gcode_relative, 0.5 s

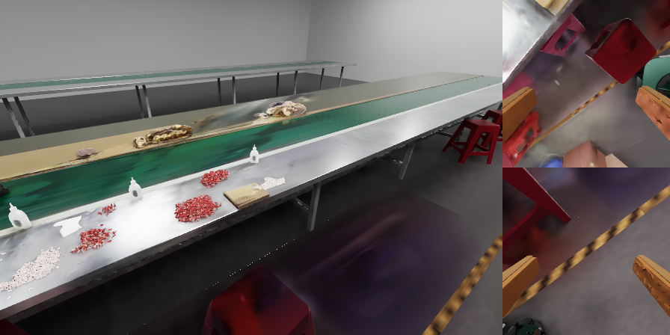R 489 -421 -325, 48 -1 -88, -4 -100 -1, 72. L 366 699 116, 1 0 -100, -11 -99 0, 72. Base. Head 0 29. Camera 220 -1 554, 88 -1 -48, 0 -100 0

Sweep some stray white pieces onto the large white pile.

T2 G91 G1 X0.0 Y0.0 Z0.0 A0.0 B0.0 C0.0 S71.2
M100 (base) 24.7 -2.2 -2.6
